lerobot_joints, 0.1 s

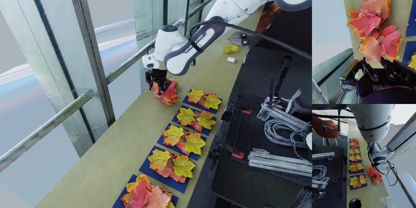R joints -10 50 9 -92 -12 154 -81, 726 -22 74, 17 1 -99, -98 8 -17, 55. Camera 345 637 682, 37 -64 -68, -87 -50 0
{"j1.pos": -10.2, "j2.pos": 50.5, "j3.pos": 9.2, "j4.pos": -92.3, "j5.pos": -11.7, "j6.pos": 153.8, "j7.pos": -80.6, "grip.pos": 62}

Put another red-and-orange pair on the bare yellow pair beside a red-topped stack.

{"j1.pos": -10.5, "j2.pos": 44.2, "j3.pos": 9.8, "j4.pos": -95.4, "j5.pos": -11.4, "j6.pos": 150.8, "j7.pos": -80.2, "grip.pos": 42}
